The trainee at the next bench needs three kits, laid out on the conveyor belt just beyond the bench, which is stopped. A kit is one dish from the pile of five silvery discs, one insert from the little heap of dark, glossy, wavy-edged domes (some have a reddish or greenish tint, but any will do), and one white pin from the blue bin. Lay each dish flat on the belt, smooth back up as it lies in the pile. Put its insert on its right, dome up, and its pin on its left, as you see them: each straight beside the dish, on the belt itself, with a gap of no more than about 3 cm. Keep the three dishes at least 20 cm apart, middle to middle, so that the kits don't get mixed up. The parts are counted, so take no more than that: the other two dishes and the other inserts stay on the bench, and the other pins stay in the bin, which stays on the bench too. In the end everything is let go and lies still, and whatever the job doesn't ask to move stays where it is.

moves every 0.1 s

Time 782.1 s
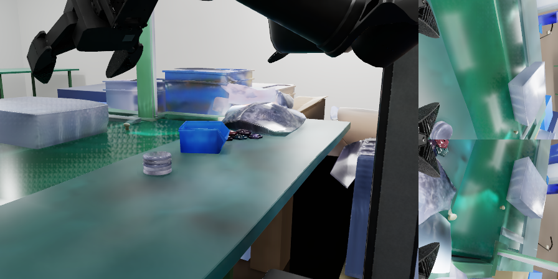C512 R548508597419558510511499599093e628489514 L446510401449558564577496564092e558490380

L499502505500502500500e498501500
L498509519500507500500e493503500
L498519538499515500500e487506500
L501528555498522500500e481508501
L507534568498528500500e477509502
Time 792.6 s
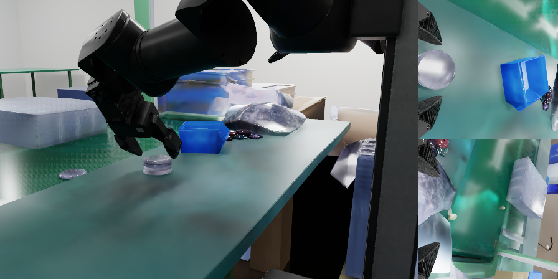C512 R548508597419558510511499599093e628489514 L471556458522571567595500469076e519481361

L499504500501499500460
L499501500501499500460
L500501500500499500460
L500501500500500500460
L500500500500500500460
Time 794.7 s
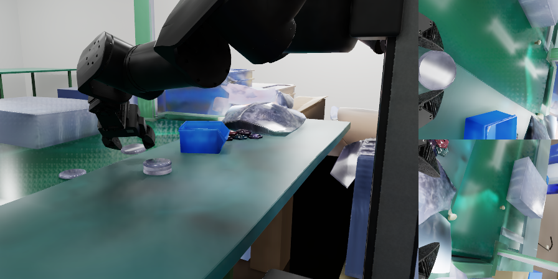C512 R548508597419558510511499599093e628489514 L451556483501560580600495503058e510489375

L460513568503482495490e466516549
L463513568500484496490e463510551
L467511564497487498490e461504552
L471510556494489499490e462497551
L473506548492491501490e465492548
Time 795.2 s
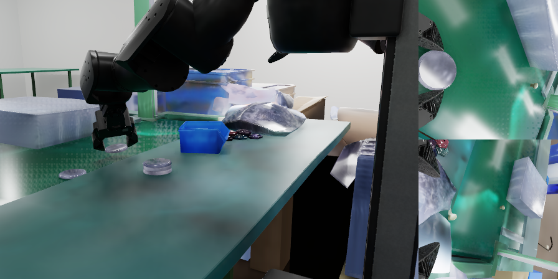C512 R548508597419558510511499599093e628489514 L433563512482564575595491531058e493492398

L476504538491494503490e469489543
L479501528492495504490e475488535
L483499518493496504490e482489526
L490499510495499502490e489492516
L496499505e495496507
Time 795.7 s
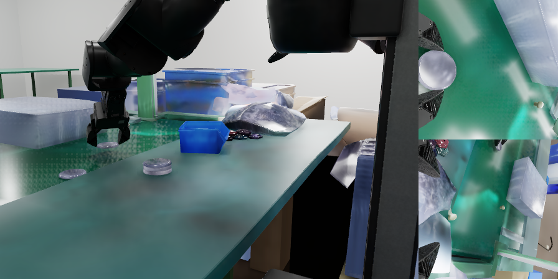C512 R548508597419558510511499599093e628489514 L424564522473571565593500538058e483488413

hold
hold
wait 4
L500503500
L500506500
L500508500
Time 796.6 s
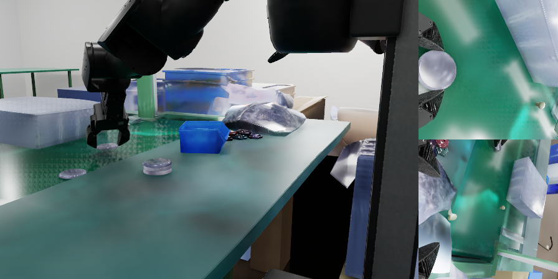C512 R548508597419558510511499599093e628489514 L424565523474571565593500538058e483488414

L500507500
L500507499
L500505499
L501505499500499501514
L501504500500500501512
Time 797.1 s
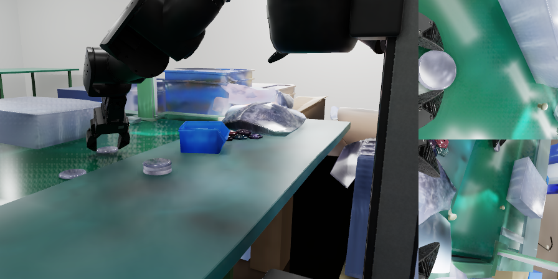C512 R548508597419558510511499599093e628489514 L424568523473571565593500538062e483488414

L501504500500500500510
L499501499500500500505
L499494500500500500509
L499487500500500500508
L497485500500500501506
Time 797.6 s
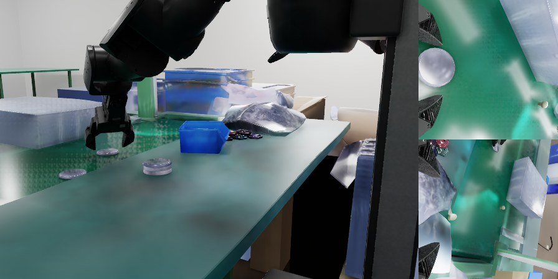C512 R548508597419558510511499599093e628489514 L425566523474571565593500538075e483488414

L496490500
L498496499
L498499499
L498499498
L498500498
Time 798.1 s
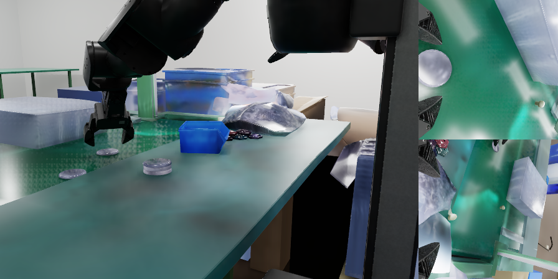C512 R548508597419558510511499599093e628489514 L425564523474571565593500537076e483488413

L498500498
hold
hold
hold
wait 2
L501500499501500499500e502502497
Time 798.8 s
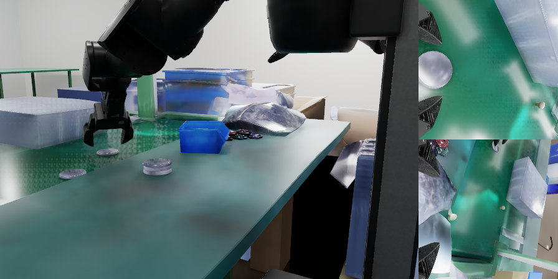C512 R548508597419558510511499599093e628489514 L424565523473571565593500538076e484488412

L506501493503501498500e507505489
L513502484505503497500e513509478
L518503473507504497500e520511467
L521501463508506497500e526510459
L525498452507508498500e531508452
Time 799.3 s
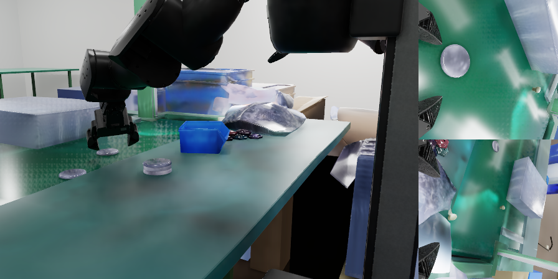C512 R548508597419558510511499599093e628489514 L433564511482564575595493529076e492491399

L527494443506510500500e534503448
L532490438504512502500e535496446
L536488433500515503500e535489446
L541486433498518504500e532483449
L543484436496519504500e529478453
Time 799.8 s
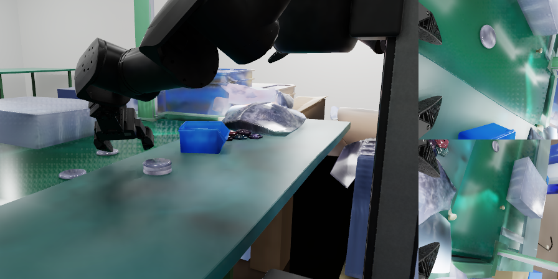C512 R548508597419558510511499599093e628489514 L452558481502562579600497501076e508488373

L545486441493520504500e524475459
L542486448493520504500e519475465
L537488457493517503500e514477473
L528492467494513502500e510482480
L518495481496509501500e505489489
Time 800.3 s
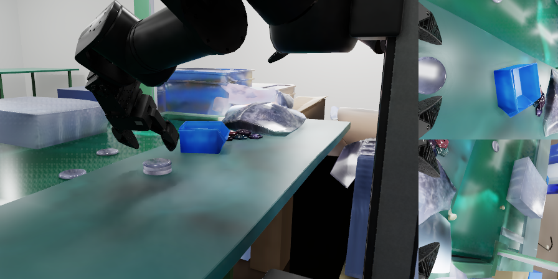C512 R548508597419558510511499599093e628489514 L470552459520570568596500471076e516477359

L507498491498503500500e502495495
L502499497
hold
hold
hold
L500505500
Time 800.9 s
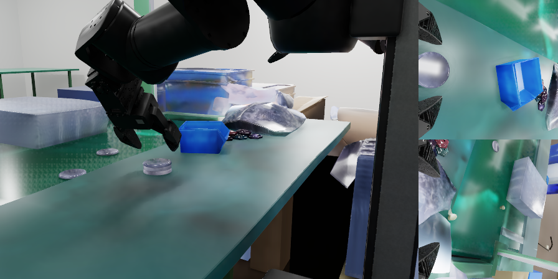C512 R548508597419558510511499599093e628489514 L471552458521571567595500470076e516476358

L500510500
L500512500
L500511500
L500510501
L500509501
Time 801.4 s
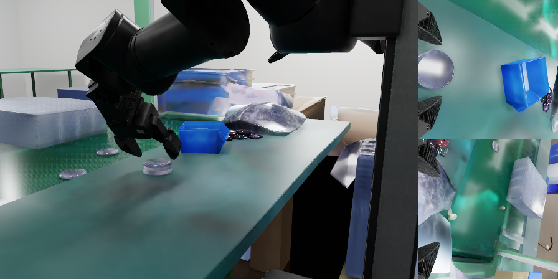C512 R548508597419558510511499599093e628489514 L471557458521571567595500470076e516478359

L500506501
L499505500
L499505500
L500504500500500500460
L500502501500500500460
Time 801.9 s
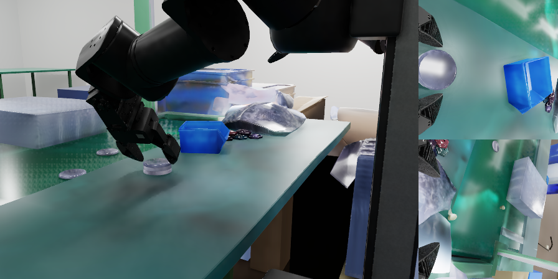C512 R548508597419558510511499599093e628489514 L471559458521571567595500470064e516479360

L500501501500500500460
L500501500500500500460
L500501500500500500460
L500501500500500500460
L500494500
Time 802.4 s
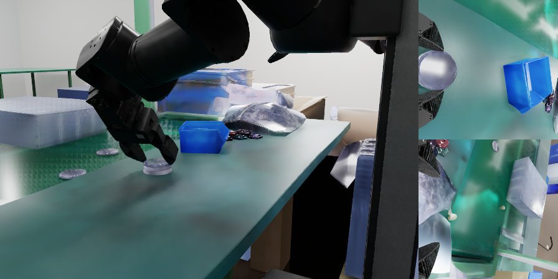C512 R548508597419558510511499599093e628489514 L471559458521571567595500470058e516479360

L500488500
L500484500
L500486500
L501492500
L501497500
